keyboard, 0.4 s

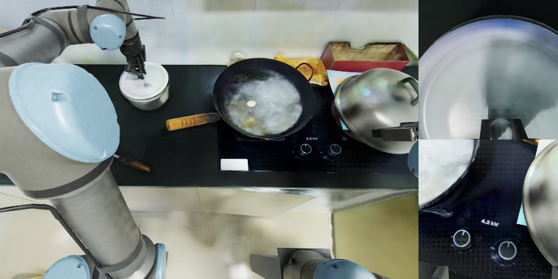R 456 483 268, -20 86 46, 96 9 26, 87. L -264 617 593, 0 100 0, 20 0 98, 21. Camera 741, -1 89 45, 100 1 0

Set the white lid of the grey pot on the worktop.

L> r29 x21
